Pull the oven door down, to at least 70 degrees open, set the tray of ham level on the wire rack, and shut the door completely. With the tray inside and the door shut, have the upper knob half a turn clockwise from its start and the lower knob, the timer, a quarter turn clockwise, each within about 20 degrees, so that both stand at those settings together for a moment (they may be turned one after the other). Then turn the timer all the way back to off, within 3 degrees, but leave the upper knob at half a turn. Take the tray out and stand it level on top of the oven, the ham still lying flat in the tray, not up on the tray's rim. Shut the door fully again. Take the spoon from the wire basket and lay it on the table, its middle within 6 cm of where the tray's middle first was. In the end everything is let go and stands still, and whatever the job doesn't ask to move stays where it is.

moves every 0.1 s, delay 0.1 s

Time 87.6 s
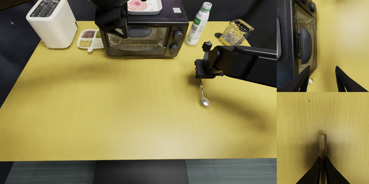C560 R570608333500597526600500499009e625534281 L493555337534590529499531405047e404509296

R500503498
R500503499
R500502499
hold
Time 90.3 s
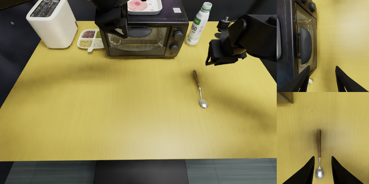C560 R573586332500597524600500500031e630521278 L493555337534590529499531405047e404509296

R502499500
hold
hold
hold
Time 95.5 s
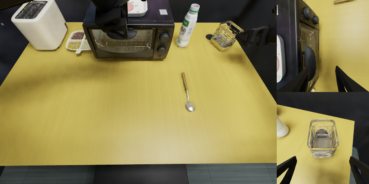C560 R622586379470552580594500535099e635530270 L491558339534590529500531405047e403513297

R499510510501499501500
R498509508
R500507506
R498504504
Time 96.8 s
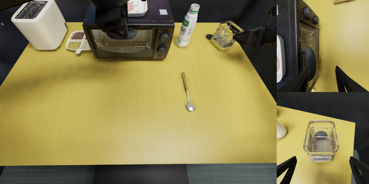C560 R622589382469550581593500536099e632533274 L491558339534590529500531405047e403513297

hold
R495505508
R491508515
R487512521
R489509522
R499503515
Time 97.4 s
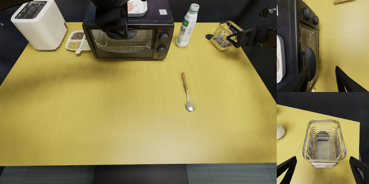C560 R617593387468550580593501537099e628535279 L491558339534590529500531405047e403513297

R503503512
R503504511
R500504513
R496502511
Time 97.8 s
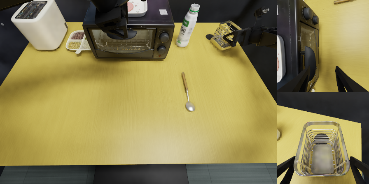C560 R617596391468550580593500536099e623537285 L491558339534590529500531405047e403513297

R501499507
R504497504501501499495
R503497502501501499495
R501497502501500500491
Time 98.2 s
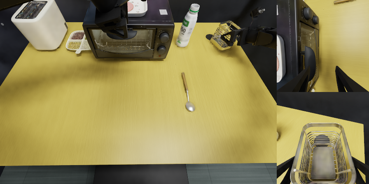C560 R616597393469550581593500536096e620537288 L491558339534590529500531405047e403513297

R499497501501499500491
R501497501500500500491
R500497502500500500491
R500497502501500500491
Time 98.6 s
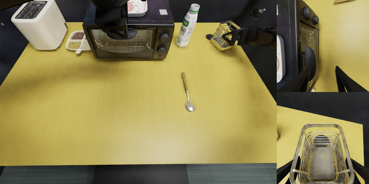C560 R616596393469550581593500536082e620537288 L491558339534590529500531405047e403513297

R500499501501500500491
R499502499500500500491
R499502499500500500495
R499502499500499500495
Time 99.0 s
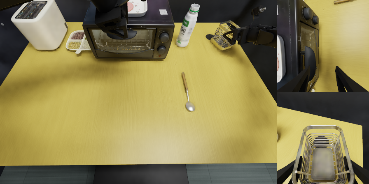C560 R616596393469550581593500536076e620537288 L491558339534590529500531405047e403513297

R499501496500499500495
R500502493500500500505
R497502493
R501501491
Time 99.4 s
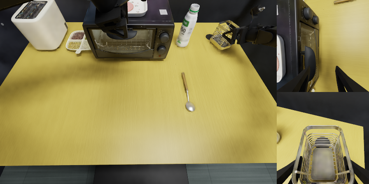C560 R615595393468549581593499537076e620537287 L491558339534590529500531405047e403513297

R504503489
R503502490
R503501492
R502500495
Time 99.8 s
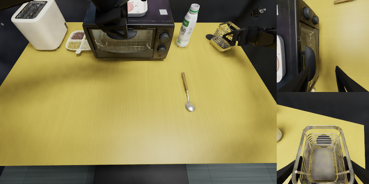C560 R615595391468550581593499537076e623536285 L491558339534590529500531405047e403513297

R502501495
R504502495
R505502496
R505501496
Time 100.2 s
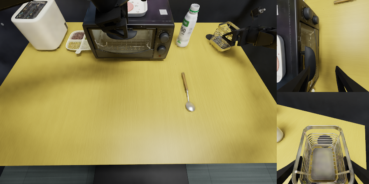C560 R614595390468550580593499538076e623536284 L491558339534590529500531405047e403513297

R504501497
R502500499
hold
hold
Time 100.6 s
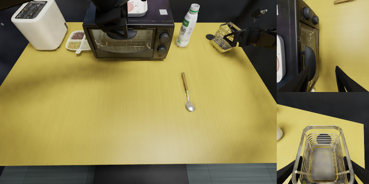C560 R615596390468550581593499537076e624536284 L491558339534590529500531405047e403513297

hold
R499500500500500500524
R500500500500500500524
R499501500500500500517
R501502500
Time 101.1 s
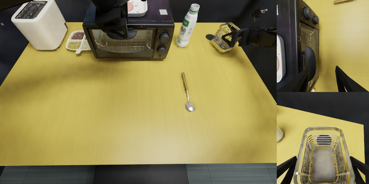C560 R615595390468549581593500537098e624536283 L491558339534590529500531405047e403513297

R501502499
R501502499
R500502499
R505495488
R508489477
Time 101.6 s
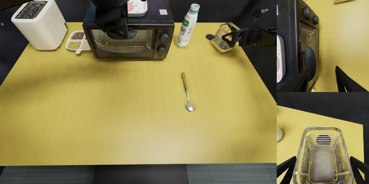C560 R615594389468549581593500537099e626536282 L491558339534590529500531405047e403513297

R511482468
R509481467
R497470465
R489461463
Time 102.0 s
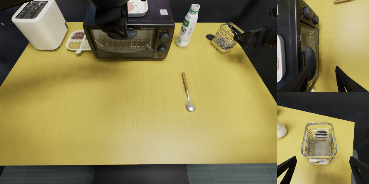C560 R622587378471550581594499534099e635531270 L491558339534590529500531405047e403513297

R487471476501497501500
R489489492501497501500
R490502502
R490503503
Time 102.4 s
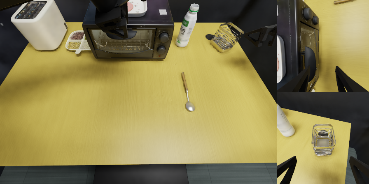C560 R622578370470549582594499535099e641525259 L491558339534590529500531405047e403513297

R491503503
R490503503
R491503503
R494502502
R498502501
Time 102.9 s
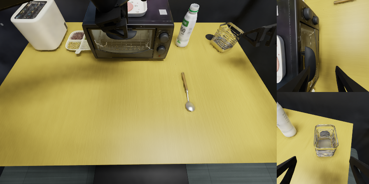C560 R620578370469549581593500536099e641526260 L491558339534590529500531405047e403513297

hold
hold
hold
hold
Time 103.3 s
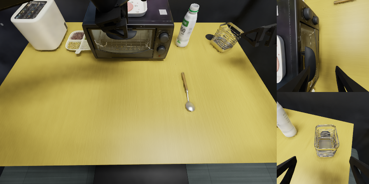C560 R620578370469549581593500536099e641526260 L491558339534590529500531405047e403513297

hold
hold
hold
hold
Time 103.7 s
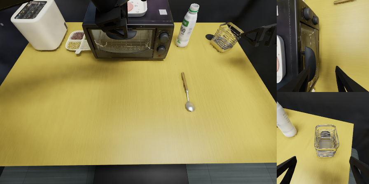C560 R620578370469549581593500536099e641526260 L491558339534590529500531405047e403513297

hold
hold
hold
hold
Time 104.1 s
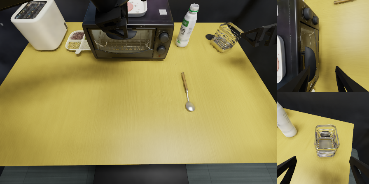C560 R620578370469549581593500536099e641526260 L491558339534590529500531405047e403513297

done
